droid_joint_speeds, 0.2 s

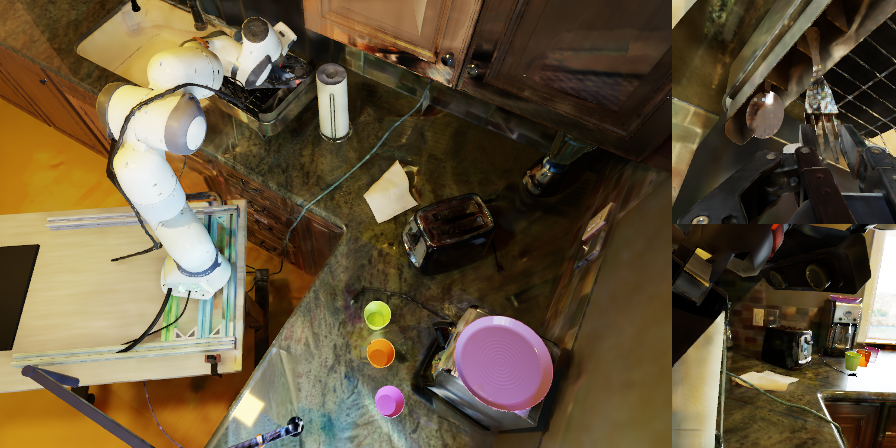R joints 35 2 31 -127 16 158 -36, 266 596 244, 9 50 -86, -100 8 -6, 26. Camera 388 -532 1287, 2 46 -89, 100 -6 -1

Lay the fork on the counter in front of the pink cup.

[-0.01, -0.19, -0.04, 0.08, 0.09, -0.24, -0.06, 1.00]
